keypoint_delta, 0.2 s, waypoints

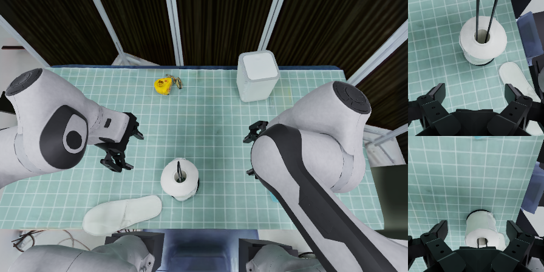R 131 606 179, -31 95 -2, 4 0 -100, 85. L -197 620 196, 31 95 -8, -22 -1 -97, 85. Camera 862, 1 93 37, 100 -1 0

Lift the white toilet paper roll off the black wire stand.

R448568498456484490469483491 L493566504534479482550480478
